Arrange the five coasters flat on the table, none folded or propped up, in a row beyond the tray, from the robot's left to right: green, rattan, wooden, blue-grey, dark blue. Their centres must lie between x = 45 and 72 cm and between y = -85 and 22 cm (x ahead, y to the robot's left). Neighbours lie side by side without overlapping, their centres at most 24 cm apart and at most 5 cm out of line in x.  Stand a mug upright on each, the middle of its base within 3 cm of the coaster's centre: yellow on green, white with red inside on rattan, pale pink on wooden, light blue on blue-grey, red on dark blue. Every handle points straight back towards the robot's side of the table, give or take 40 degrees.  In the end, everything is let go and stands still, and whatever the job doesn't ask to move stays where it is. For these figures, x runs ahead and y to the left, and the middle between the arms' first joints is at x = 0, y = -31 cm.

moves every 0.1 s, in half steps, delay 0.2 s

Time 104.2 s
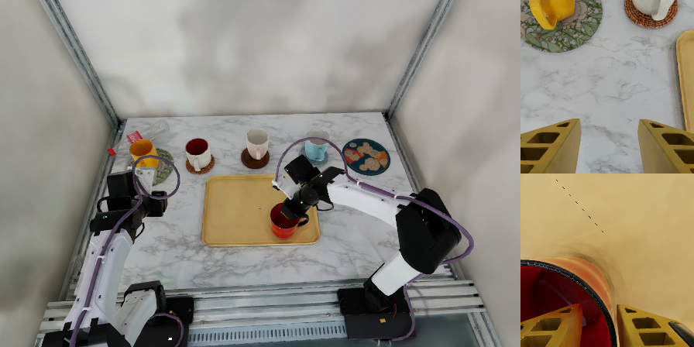C557 R527710354474594522565500576022 L427689355500574567600499501036

hold
R502500500500500500478
R502500500500500500478
R500500500500500500492
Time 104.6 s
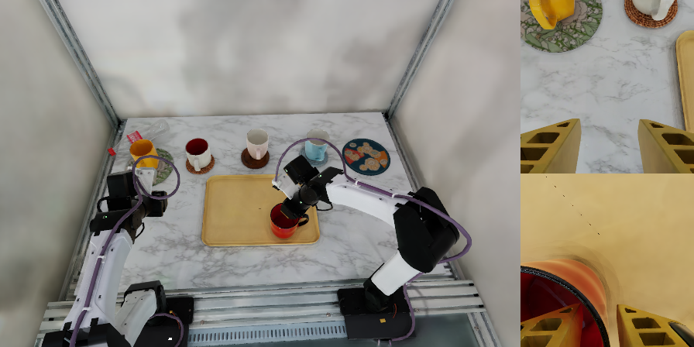C557 R527710355476594523566499576015 L427689355500574567600499501036

R500500500500500500492
R500500500500500500492
R500482500
R500466500
R500448500
R500430500
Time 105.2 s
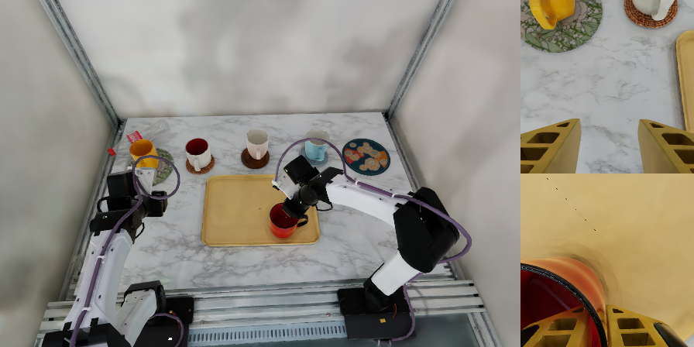C557 R527711355476594523566499575008 L427689355500574567600499501036

R496424504
R492426506504498506493
R492440504504498506493
R494450502504498506493
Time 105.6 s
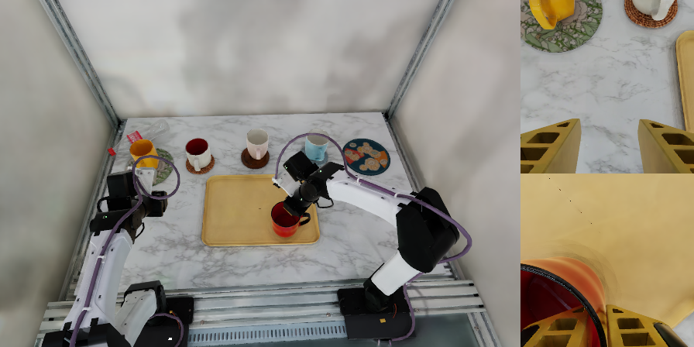C557 R528706355479595521566498575008 L427689355500574567600499501036

R494454502506498506493
R492454506508498508493
R490454508508498508493
R488452507508498510493
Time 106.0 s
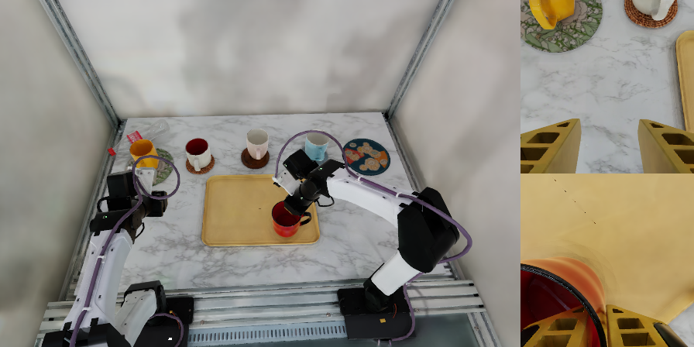C557 R529706354480596520566498575008 L427689355500574567600499501036

R488456507508498510493
R492466504508498508493
R494482500504498504493
R496496498
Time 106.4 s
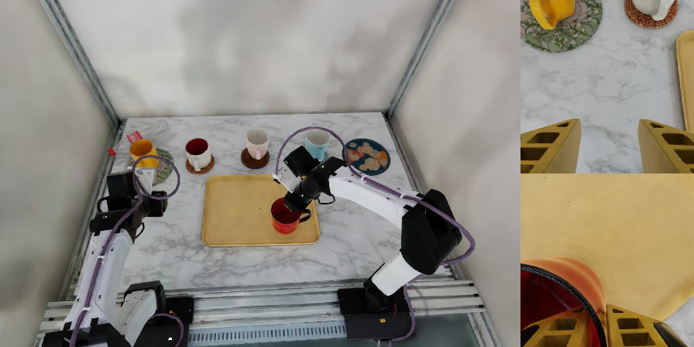C557 R528700355477595523566497575008 L427689355500574567600499501036

R496502498
R496502500
R496504500
R496504500
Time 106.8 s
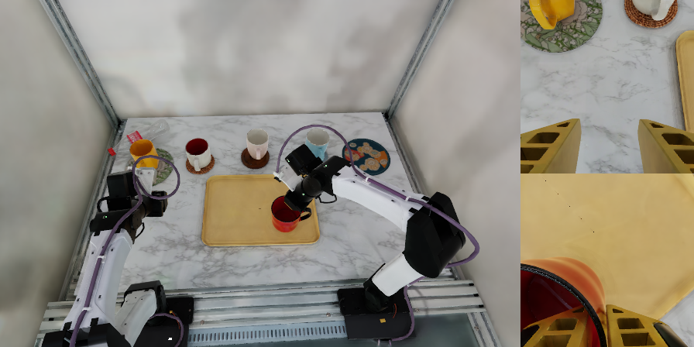C557 R528700355477594524566497575008 L427689355500574567600499501036

R496504500
R496504500
R496502500
R496504500
R496502500
R498502500
R498504502
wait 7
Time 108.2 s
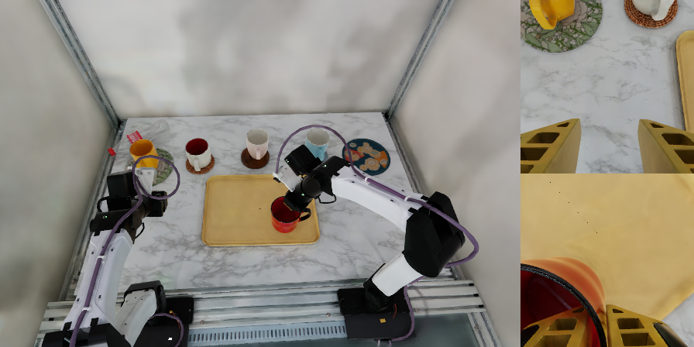C557 R528700355477595523566498575008 L427689355500574567600499501036

hold
R512498511500506502493
R523496519500514502493
R552492538500528502493
R580490556500540500493
R609484573500556500493
R622480582500564500493
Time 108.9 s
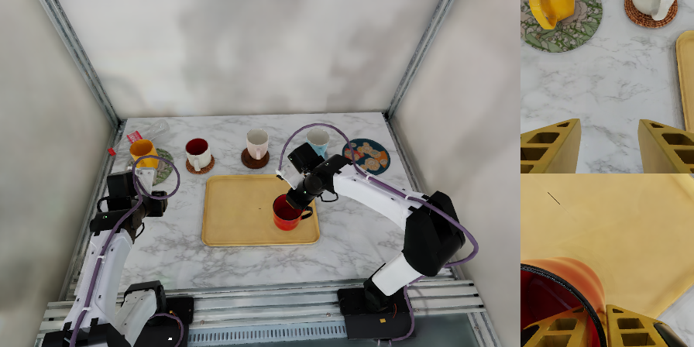C557 R533700359478594525572498570008 L427689355500574567600499501036

R632480584500570498493
R637486580496572496493
R641496574494572494493
R643500570492574494493
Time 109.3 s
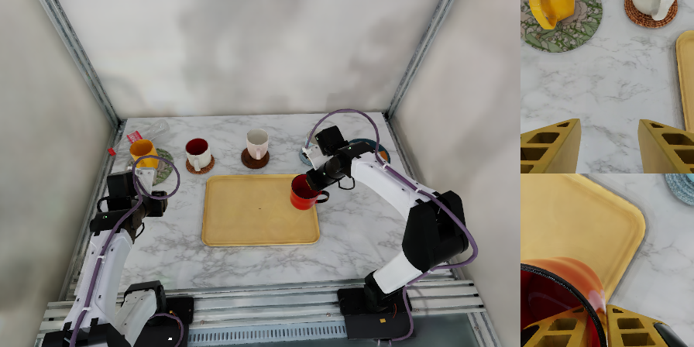C557 R550696375484593533590500543008 L427689355500574567600499501036

R645500571492574494493
R645500571492576494493
R647502571492576494493
R647504567492576494493
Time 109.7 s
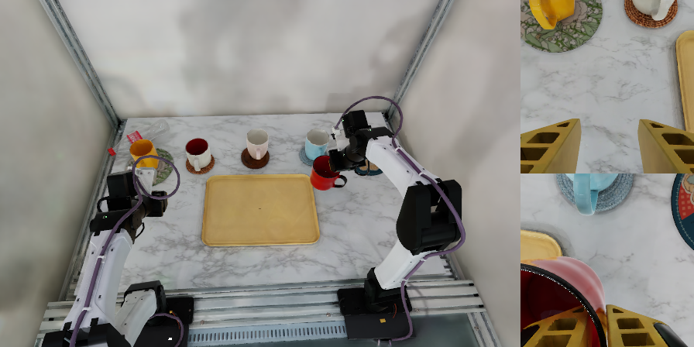C557 R570695390496593536600501509008 L427689355500574567600499501036

R647508565492578496493
R645508561492578496493
R638512554490574496493
R632514546490572496493
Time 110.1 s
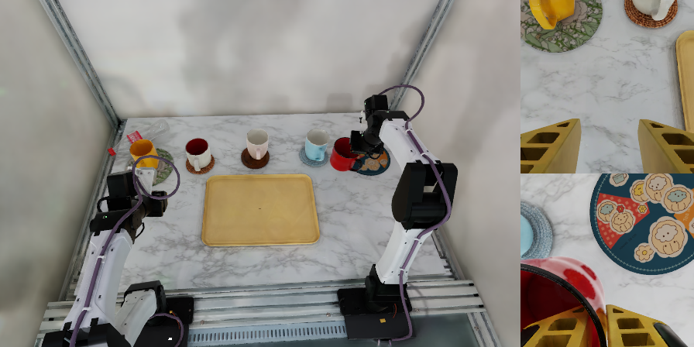C557 R588695404506593535598502479008 L427689355500574567600499501036

R615524531488562495493
R601536519488554495493
R578546504486540493493
R562550495486530493493
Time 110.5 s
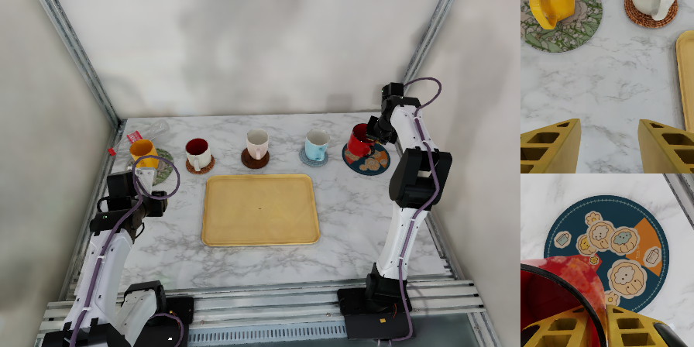C557 R607697418516593532586503449008 L427689355500574567600499501036

R547542488488522493493
R539532486490516494493
R535516486492514492493
R531506485494514492493
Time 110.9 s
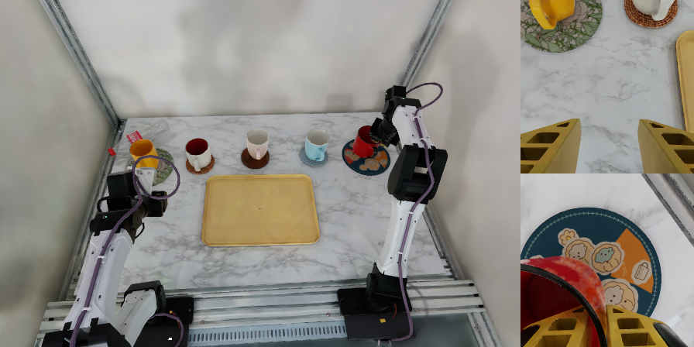C557 R612705420517595527581502442008 L427689355500574567600499501036

R531504487496512492493
R529504485496512492493
R529504487496512492493
R529504487496512492493
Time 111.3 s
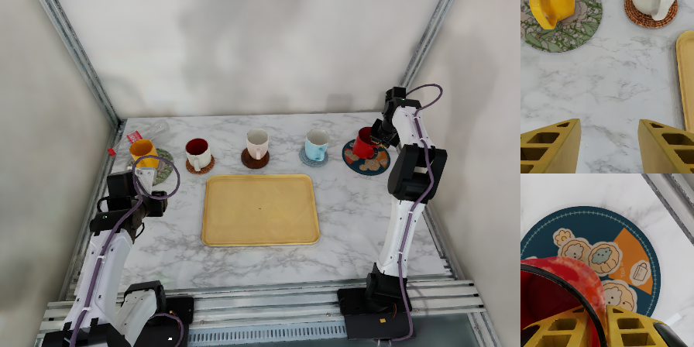C557 R612705420517595527581502442008 L427689355500574567600499501036

R527504487496510492493
R519504489496508494493
R508504490496504496493
R500504494
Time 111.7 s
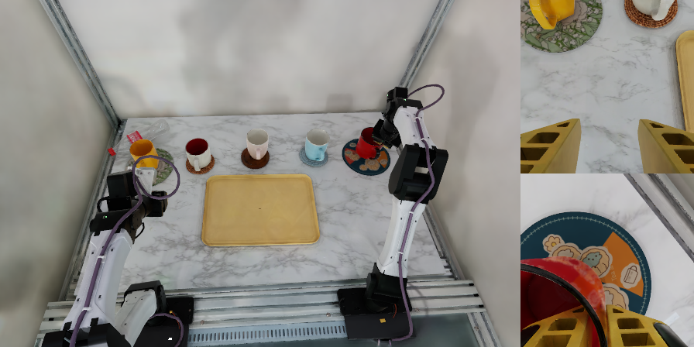C557 R616705419522594526578499438008 L427689355500574567600499501036

R496506494
R494506496
R494506496
R494506496
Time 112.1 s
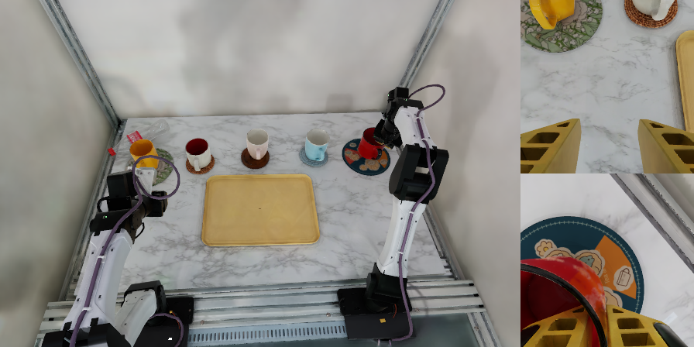C557 R617705418523594525578497437008 L427689355500574567600499501036

R494504496
R496504496
R498502496
R498504496
R498502496
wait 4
R498506506
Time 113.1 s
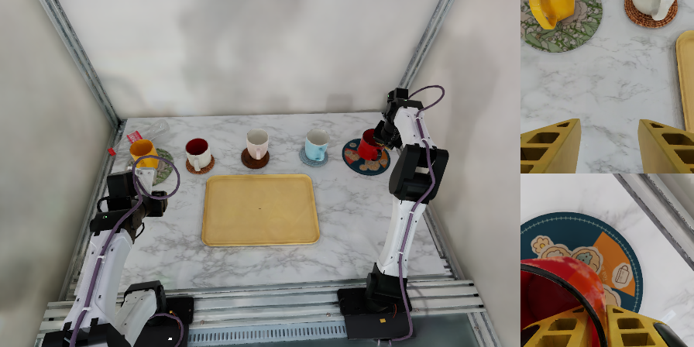C557 R617706418523594524578497437008 L427689355500574567600499501036

R498514510
R498526510
R500534510
R500534510
R499530514
R499524514504500500493
R498528510502500502493
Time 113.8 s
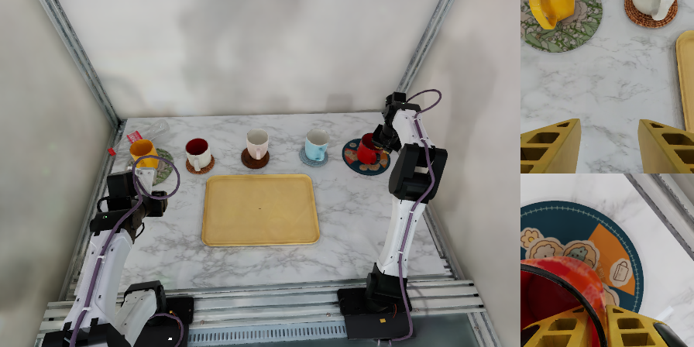C557 R616710417522595521578496437008 L427689355500574567600499501036

R496526504498500502529
R496526502498500502529
R496526502498500502521
R496526502
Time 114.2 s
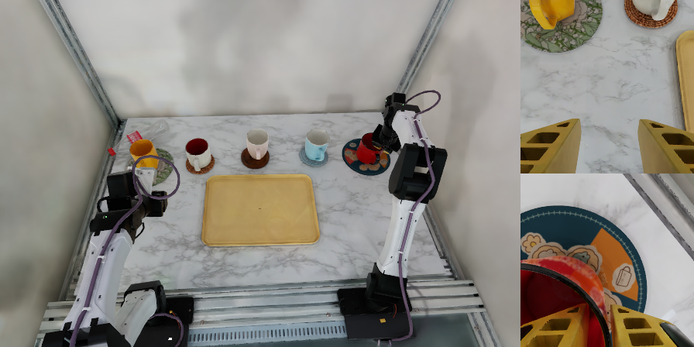C557 R617710418523595523578497437035 L427689355500574567600499501036

R496524500
R496524500
R496504500
R496480500500498500500
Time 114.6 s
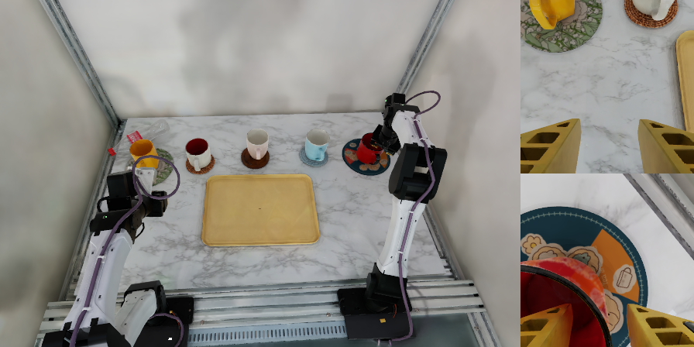C557 R617711418523595523577497437035 L427689355500574567600499501036

R496436502506498496500
R496394502510498492500
R489364485517492489500
R480344465521486485500
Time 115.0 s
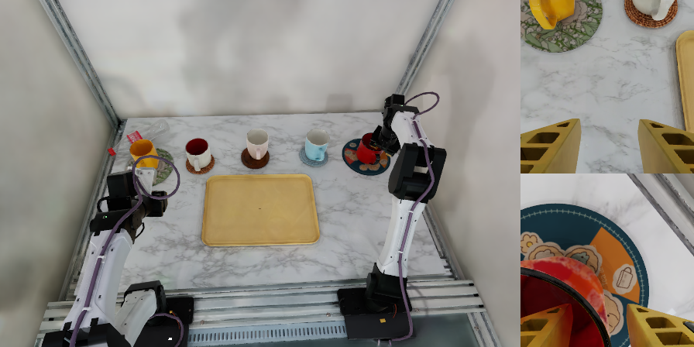C557 R616711418523595522577497437035 L427689355500574567600499501036

R462360418525470483500
R449382388529456479500
R439408377533446479500
R437414397541440482500
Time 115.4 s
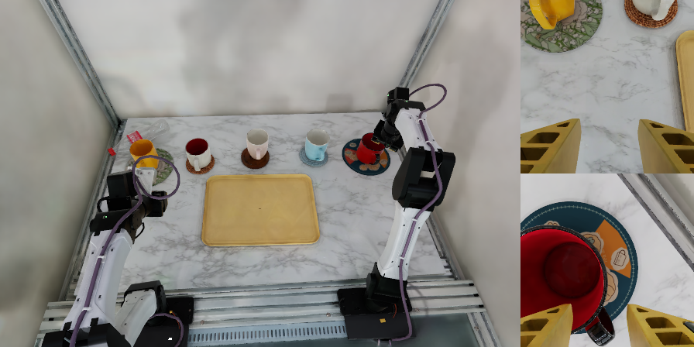C557 R611697405524593529583496444035 L427689355500574567600499501036

R434418413547436486500
R430422413548434490500
R430428417546436492500
R427434421542438494500
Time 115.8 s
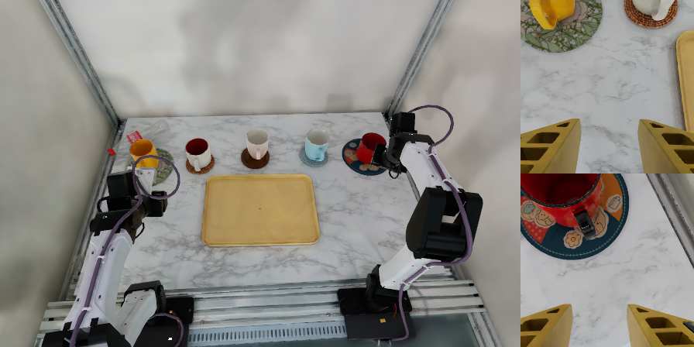C557 R602691382519587546594497466035 L427689355500574567600499501036

R433450433536446496500
R437468437530454497500
R446484450524464497500
R454492458520472499500
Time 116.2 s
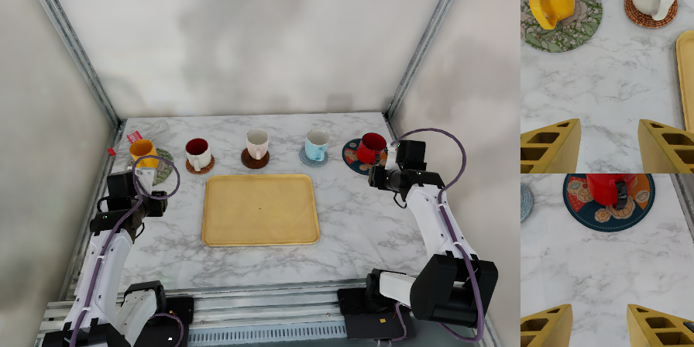C557 R594688367508579561599499488035 L427689355500574567600499501036

R465490476518478499500
R473486487516484499500
R480478499516488499500
R486474505516488499500
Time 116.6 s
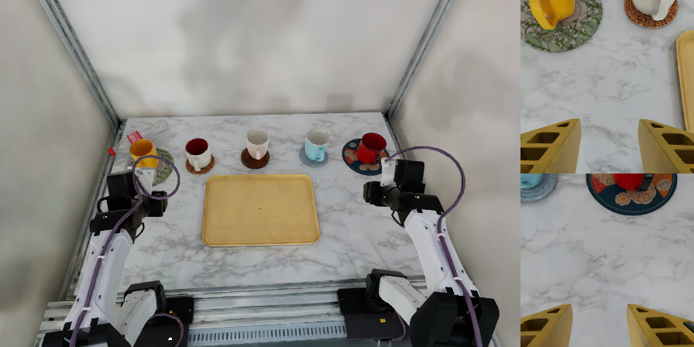C557 R590691360504577563600499495035 L427689355500574567600499501036

R490470510516490499500
R490470510516492499500
R492472510514492499500
R492472508514492499500
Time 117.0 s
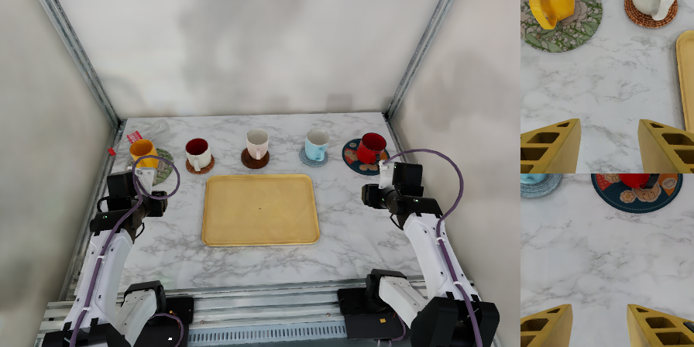C557 R589691360503577564600499497035 L427689355500574567600499501036

R492476508512492499500
R494482506508494500500
R496492504504496500500
R498496502
